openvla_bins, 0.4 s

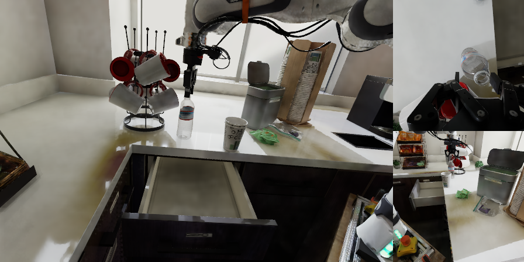R -31 -149 768, -12 91 40, -17 38 -91, 60. Camera 369, 12 -91 -41

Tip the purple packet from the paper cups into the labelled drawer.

144 111 106 148 114 106 255
